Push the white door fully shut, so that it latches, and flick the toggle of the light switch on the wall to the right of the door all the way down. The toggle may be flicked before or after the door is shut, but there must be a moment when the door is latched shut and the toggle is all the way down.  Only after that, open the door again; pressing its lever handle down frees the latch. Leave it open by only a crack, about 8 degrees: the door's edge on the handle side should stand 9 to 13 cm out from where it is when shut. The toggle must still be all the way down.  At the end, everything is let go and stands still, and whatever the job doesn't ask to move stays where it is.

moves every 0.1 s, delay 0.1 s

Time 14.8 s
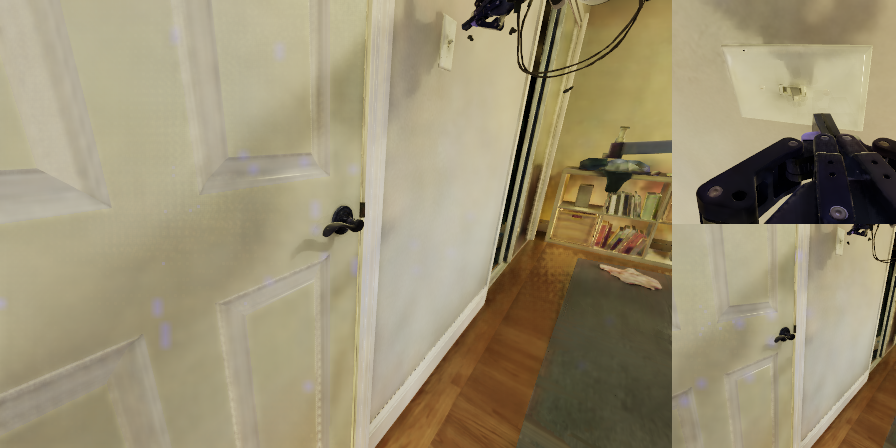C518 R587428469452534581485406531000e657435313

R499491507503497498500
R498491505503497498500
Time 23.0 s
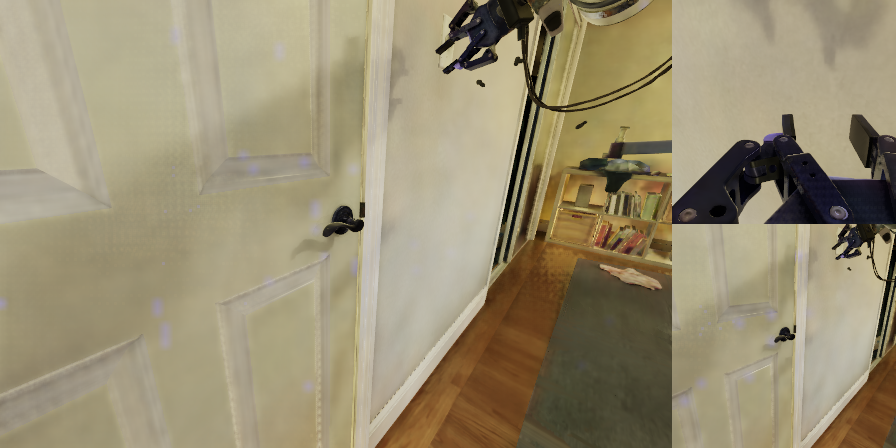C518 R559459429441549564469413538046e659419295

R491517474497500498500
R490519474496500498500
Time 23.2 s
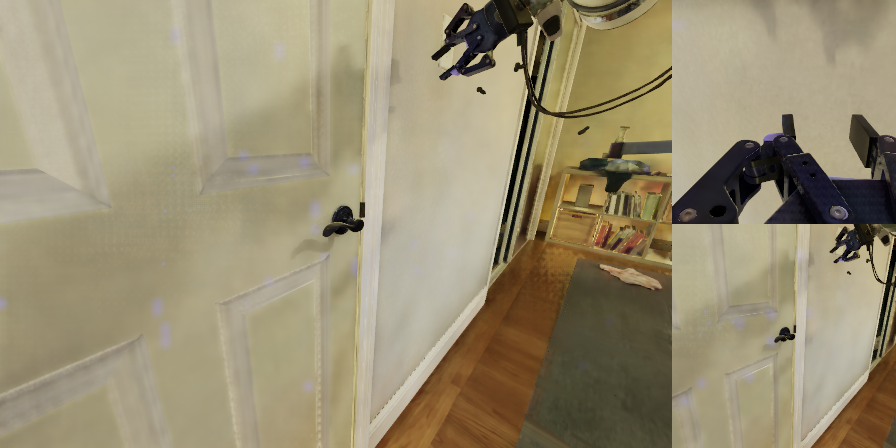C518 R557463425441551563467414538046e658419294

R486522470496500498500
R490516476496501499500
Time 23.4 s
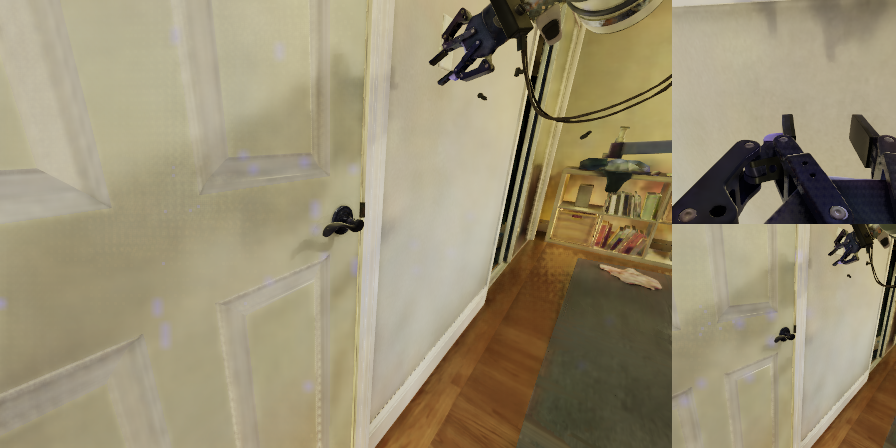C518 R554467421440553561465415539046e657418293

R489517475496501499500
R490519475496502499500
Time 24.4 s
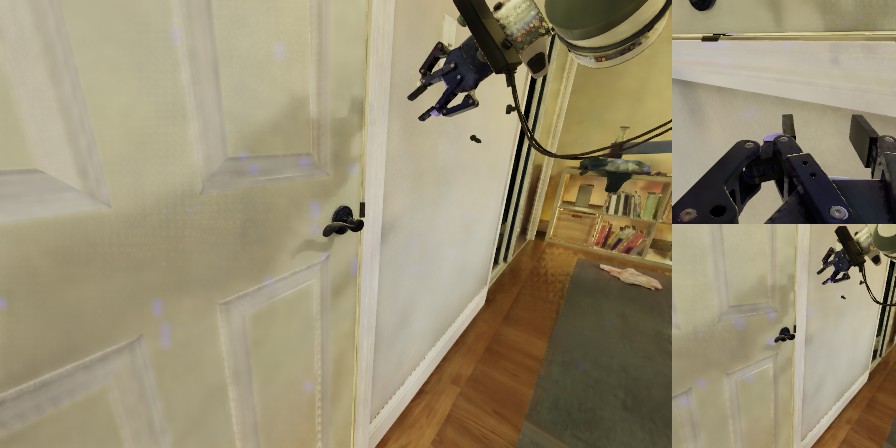C518 R540486403438559552459419543046e651418292

R489522476497502498500
R492515481498502499500
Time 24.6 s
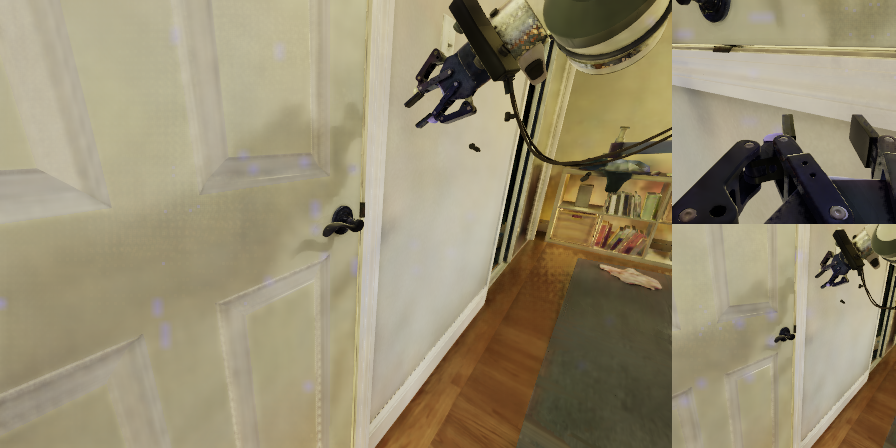C518 R537490400438560551458420544046e649418291

R491516480497501498500
R490517479497501498500
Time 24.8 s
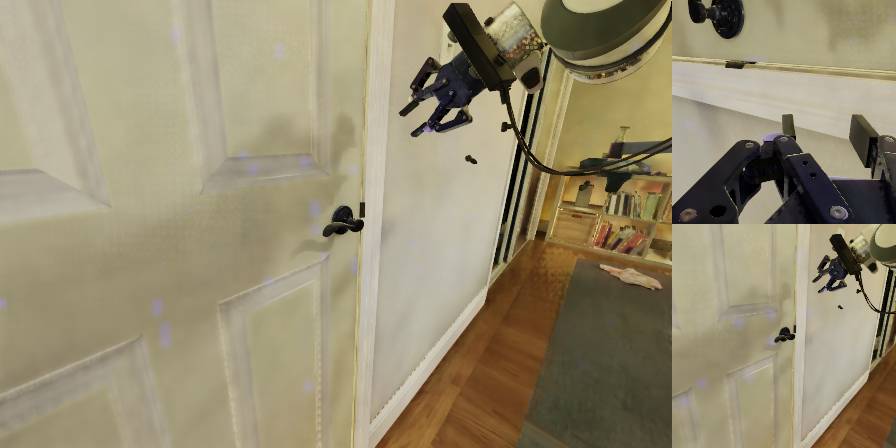C518 R535494396438561549457421544046e647418291

R487522476497500498500
R491516481
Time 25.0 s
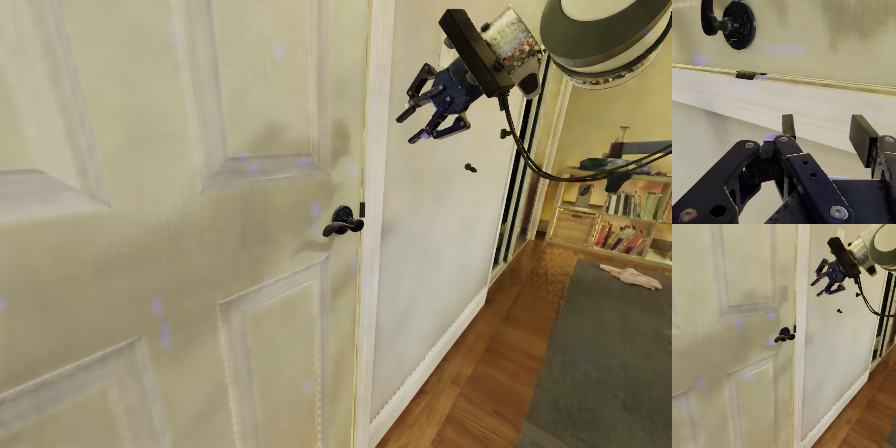C518 R533497392438563548455423545046e646419291

R489517481497501499500
R488520481497501499500
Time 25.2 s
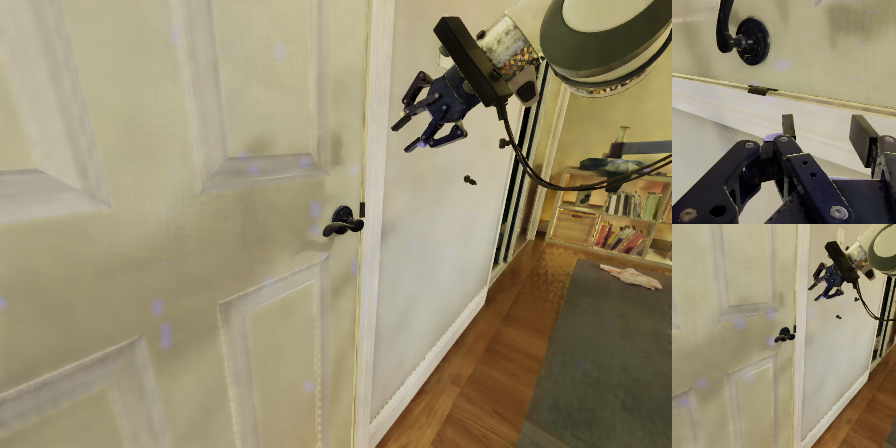C518 R530501388438564546454423545046e644419290

R484524478497500498500
R487518483
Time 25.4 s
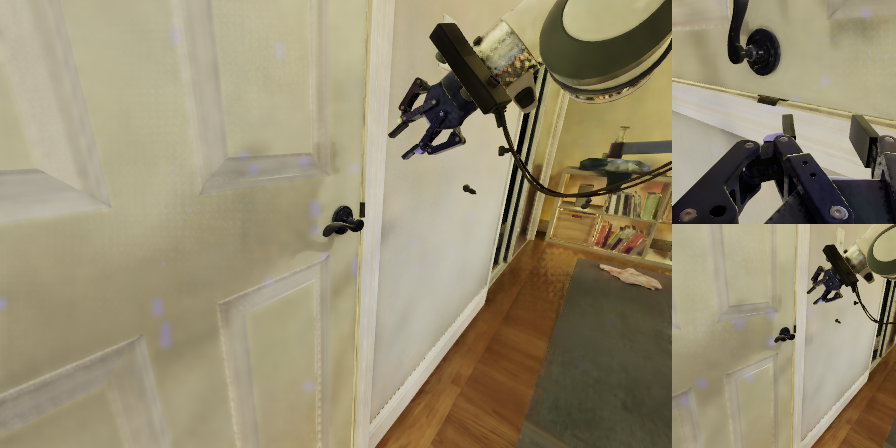C518 R528504385439565545453425546046e642419290

R485520483497500499500
R484522483497500499500
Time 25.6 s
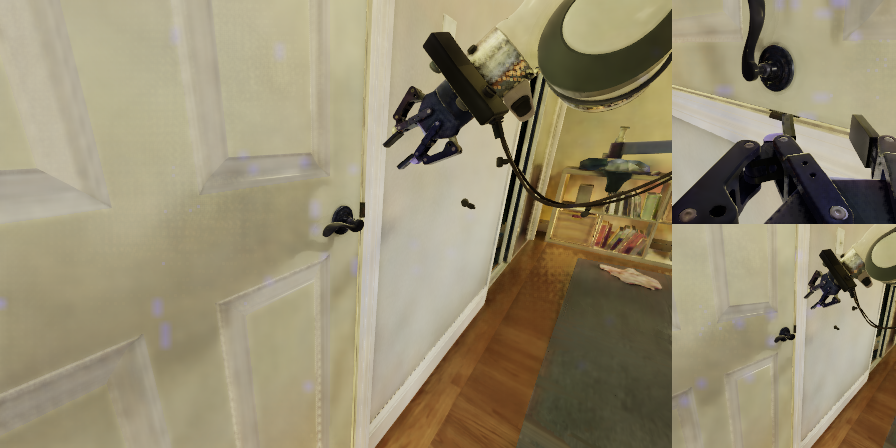C518 R525508381439567543451426546046e640420290

R481527481496500499500
R484521486
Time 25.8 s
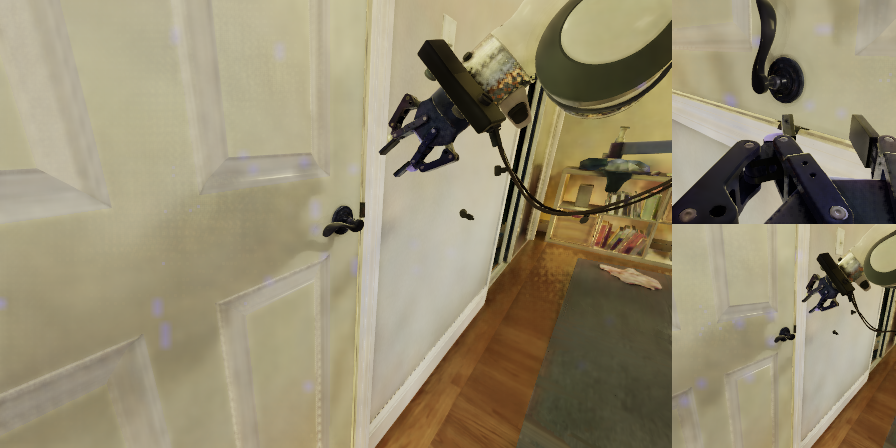C518 R523512378439568541450427547046e637421290

R481523488497500500500
R479525490
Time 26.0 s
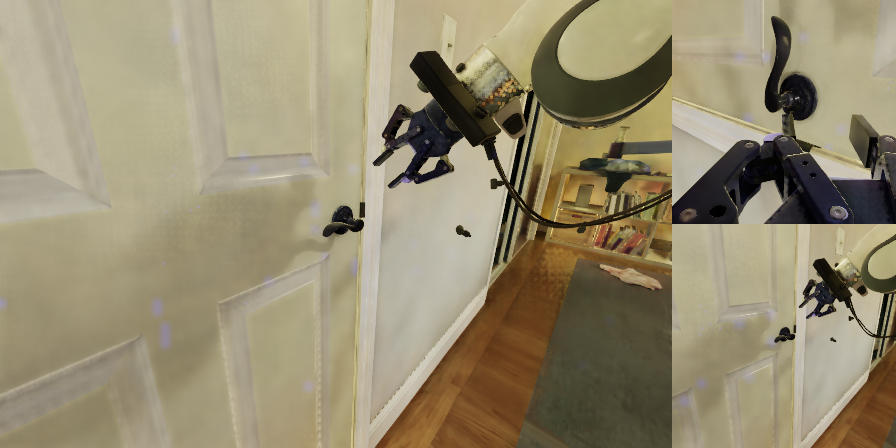C518 R520516374439569539449428547046e635422290

R475529490497500500500
R478521495
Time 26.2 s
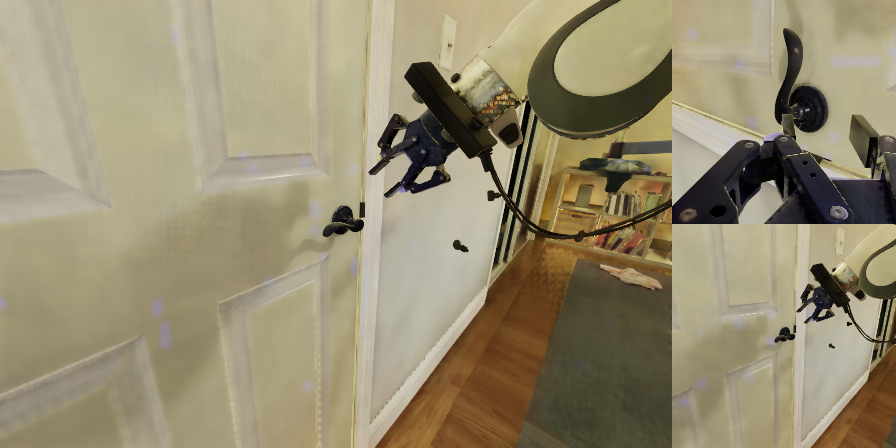C518 R518521372439570538448429547046e632423291

R474522502
R471523511
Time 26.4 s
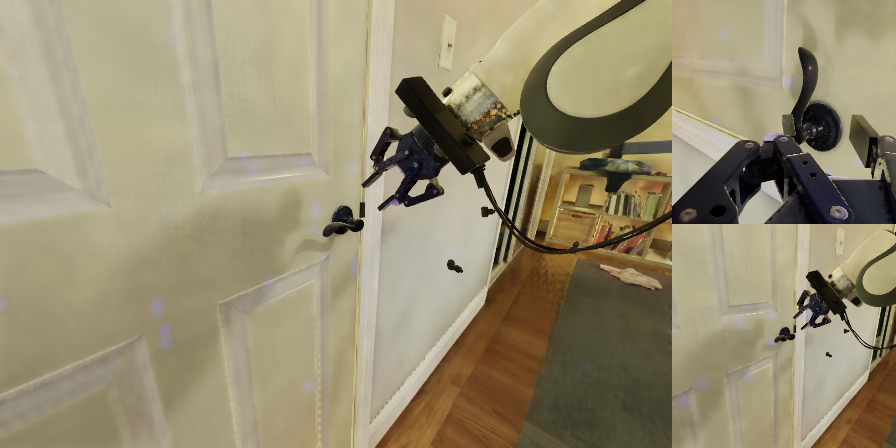C518 R515525369439571536447430547046e629425292

R469525513500503501500
R466527515500503501500
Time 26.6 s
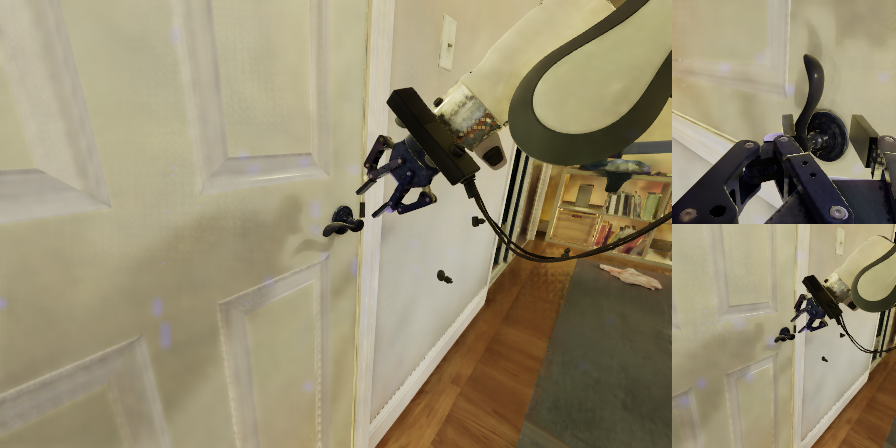C518 R512528370439571536446430547046e626428293

R467525516499503502500
R470521518499503502500
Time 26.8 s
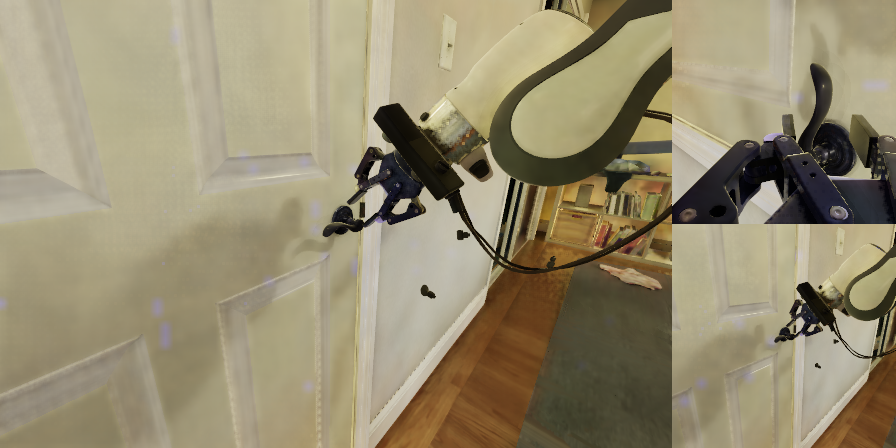C518 R508533370440571536446430547046e622432294

R475515519499504502500
R479512519500504502500
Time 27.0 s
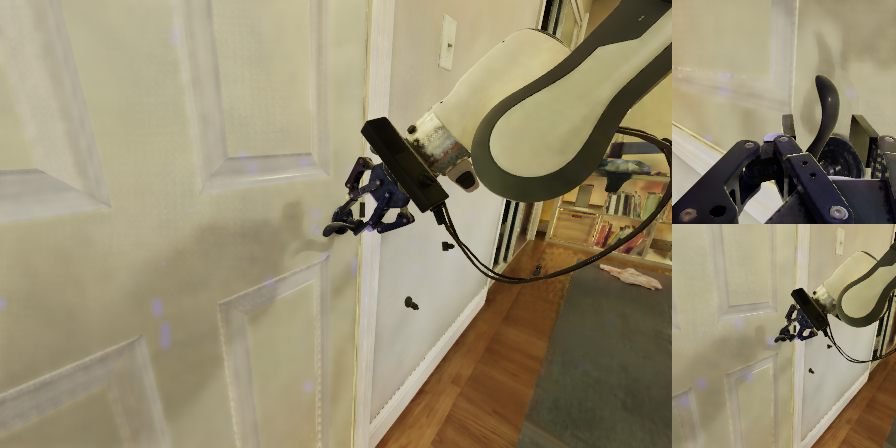C518 R505536372439571536446430547046e619435296

R482509517500504502500
R484506514500503502500
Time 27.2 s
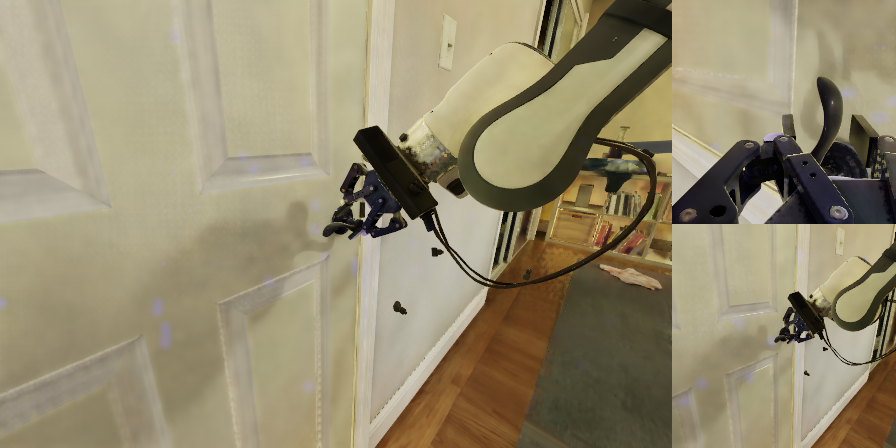C518 R503539373439571536446430547046e617438297

R486505513499503501500
R487504512499503501500
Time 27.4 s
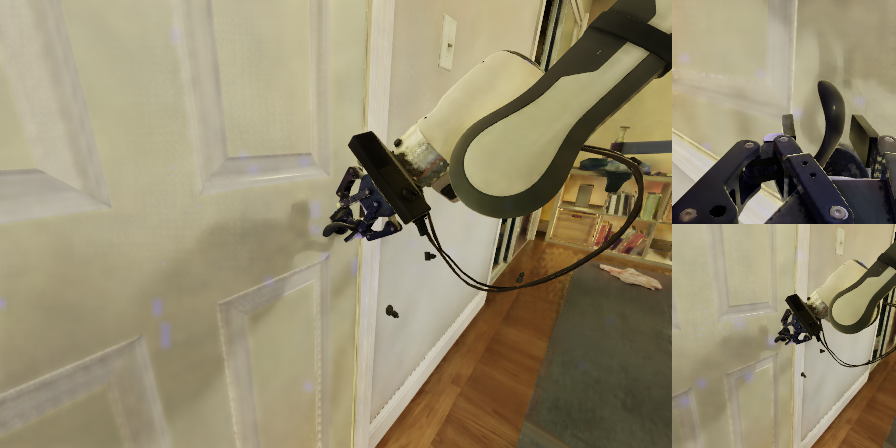C518 R501540374439570536447430547046e616439297

R488504512499503501500
R489504511499503501500
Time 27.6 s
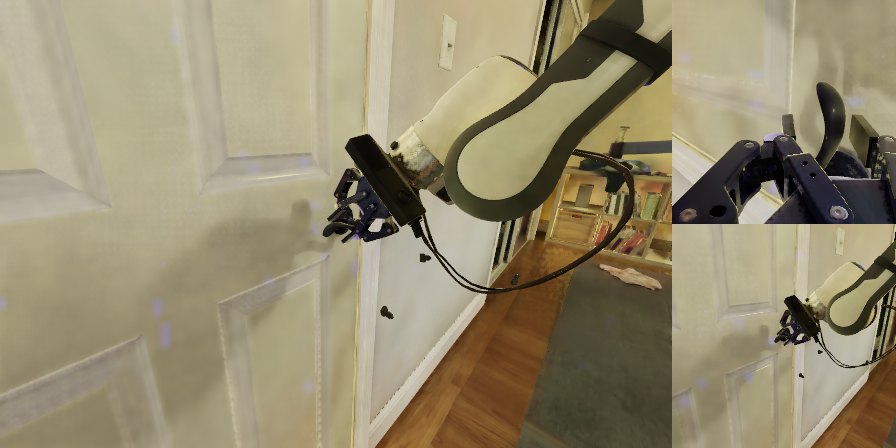C518 R500541375439570537447429547046e615441298

R491503510499503500500
R492501509499503500500
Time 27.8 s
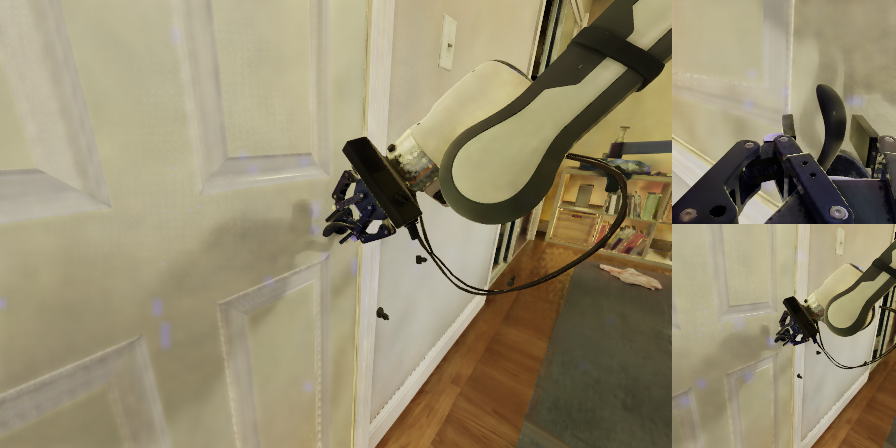C518 R499541375439570537447429547046e614442298

R494500508499503500460
R494499507499503500460
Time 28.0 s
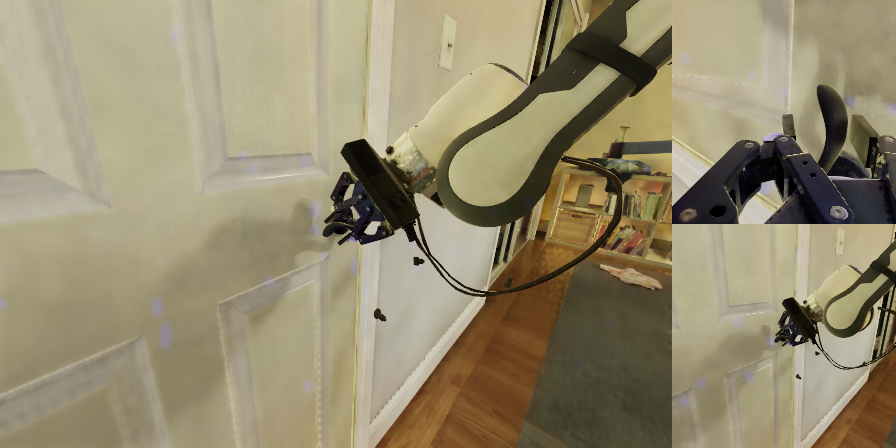C518 R499542376439570537447429547043e614443299

R495499506499503500460
R496499506499503500468
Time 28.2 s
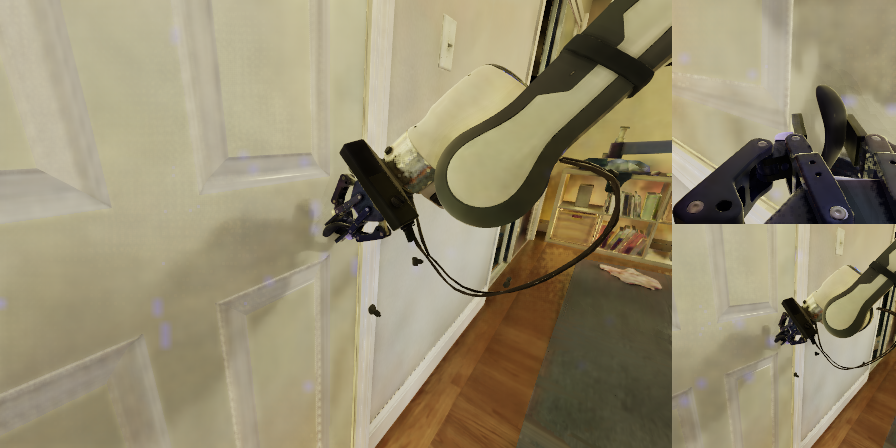C518 R498541376439570537448429547022e613443298

R497500504498502500478
R498500503498502500481
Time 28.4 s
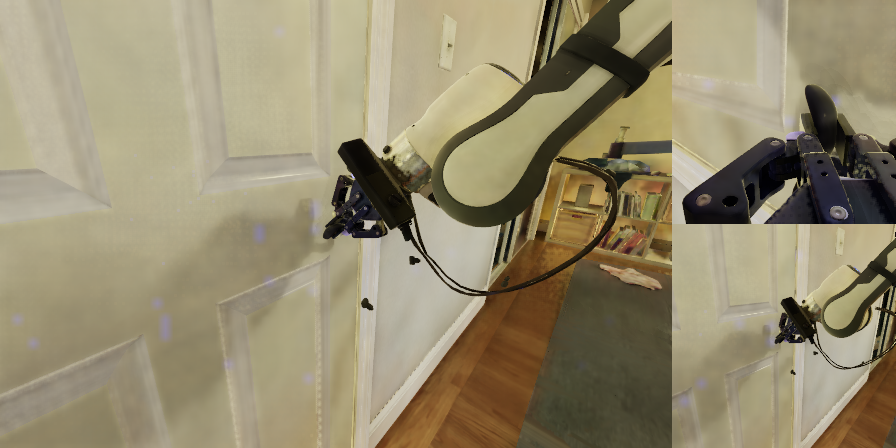C518 R498541377439570538448429547019e613443298

R499501503498502500481
R499501502499501500481
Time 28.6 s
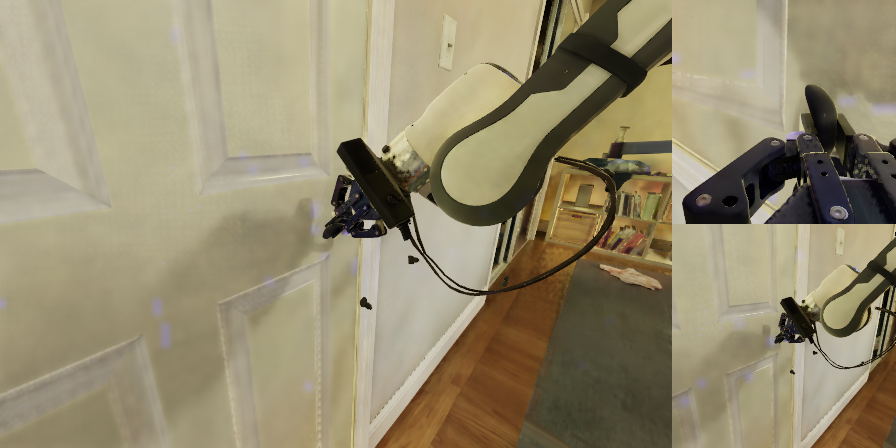C518 R498541377439570538448429547019e613443298

R499501502
R499500502
